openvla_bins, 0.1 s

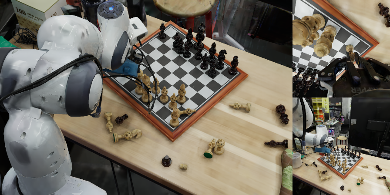R -69 -107 1425, 7 36 93, -97 -18 15, 21. Camera 1156, -1 -59 -81

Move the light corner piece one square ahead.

128 126 127 128 128 128 0
